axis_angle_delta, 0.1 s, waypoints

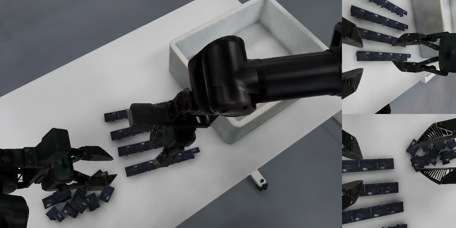R 432 -64 62, 15 39 -91, 93 -36 0, 37. L 448 46 91, -19 -71 -68, -96 26 0, 40. Camera 172 55 834, 38 -25 -89, -55 -84 0

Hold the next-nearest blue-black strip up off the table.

right position: 0.0 0.8 -0.5; rotation: 0.31 -0.28 -0.91 0.6; gripper: 3.8
left position: -0.1 -0.4 0.0; rotation: 0.25 -0.05 -0.97 0.3; gripper: 4.2
